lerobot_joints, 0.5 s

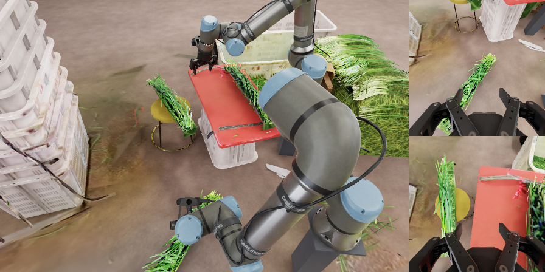R joints -79 -103 -116 -46 78 71, 552 -444 510, 13 -22 -97, -87 -50 -1, 88. L joints -61 -122 -124 -34 63 113, 506 348 341, 7 -50 -86, -99 -14 0, 88. Camera 406 787 1291, 8 -69 -72, -99 -11 0
{"right_j1.pos": -78.6, "right_j2.pos": -102.6, "right_j3.pos": -115.9, "right_j4.pos": -45.9, "right_j5.pos": 77.6, "right_j6.pos": 70.9, "right_grip.pos": 100, "left_j1.pos": -61.2, "left_j2.pos": -122.0, "left_j3.pos": -124.2, "left_j4.pos": -34.1, "left_j5.pos": 63.2, "left_j6.pos": 112.9, "left_grip.pos": 100}

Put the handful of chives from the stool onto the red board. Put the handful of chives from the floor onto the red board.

{"right_j1.pos": -77.5, "right_j2.pos": -122.4, "right_j3.pos": -98.7, "right_j4.pos": -39.5, "right_j5.pos": 69.1, "right_j6.pos": 67.0, "right_grip.pos": 100, "left_j1.pos": -67.4, "left_j2.pos": -143.5, "left_j3.pos": -108.5, "left_j4.pos": -35.1, "left_j5.pos": 66.8, "left_j6.pos": 129.2, "left_grip.pos": 100}
